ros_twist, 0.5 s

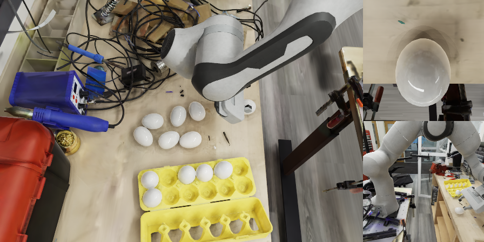R 506 -39 84, -76 1 -65, -2 -100 0, 67. Camera 666 364 711, 2 -45 -89, -100 -6 1

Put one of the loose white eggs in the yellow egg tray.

twist: {linear: {x: 0.000, y: 0.001, z: -0.055}, angular: {x: 0.00, y: 0.00, z: 0.00}}
gripper: {position: 0.067}
